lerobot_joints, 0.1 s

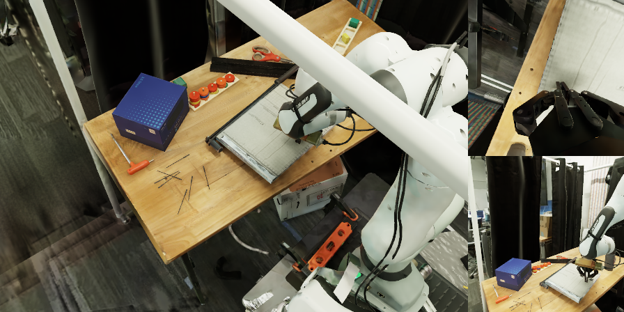R joints -6 9 -11 -148 3 159 50, 425 -142 57, 1 0 -100, 95 32 1, 2. Camera -41 552 1234, 40 -36 -84, -67 -74 -1
{"j1.pos": -6.3, "j2.pos": 9.1, "j3.pos": -11.4, "j4.pos": -148.4, "j5.pos": 3.5, "j6.pos": 158.6, "j7.pos": 49.8, "grip.pos": 3}

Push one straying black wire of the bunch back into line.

{"j1.pos": -5.9, "j2.pos": 7.3, "j3.pos": -11.1, "j4.pos": -149.4, "j5.pos": 0.5, "j6.pos": 157.3, "j7.pos": 46.0, "grip.pos": 0}
